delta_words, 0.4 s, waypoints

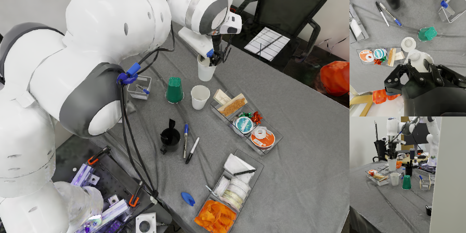R 130 627 564, 3 100 -2, -59 3 81, 46. Camera 894, 0 89 45, 100 0 0

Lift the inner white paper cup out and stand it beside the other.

R right 16 down 47 away 48 cw 1 tipleft 2 open 1
